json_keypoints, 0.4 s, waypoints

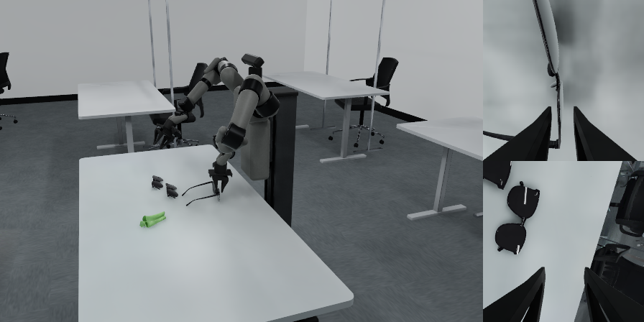R 438 -267 195, 60 26 -76, 72 24 65, 39. L 215 45 52, 7 -3 -100, -99 12 -7, 22. Base. Camera 681 1758 840, -30 -89 -34, -95 32 0
{"right": {"points": [365.6, -297.8, 286.2, 416.4, -274.1, 176.2, 458.7, -260.3, 214.3]}, "left": {"points": [207.2, 47.9, 171.5, 194.6, 47.2, 50.3, 236.0, 42.3, 53.3]}, "base": [0.0, 0.0, 0.000]}

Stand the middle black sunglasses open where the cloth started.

{"right": {"points": [364.9, -297.7, 285.3, 416.7, -273.8, 175.8, 458.5, -260.0, 214.2]}, "left": {"points": [201.7, 48.6, 194.0, 189.3, 48.1, 72.7, 231.3, 43.3, 75.9]}, "base": [-0.1, 0.0, -0.001]}
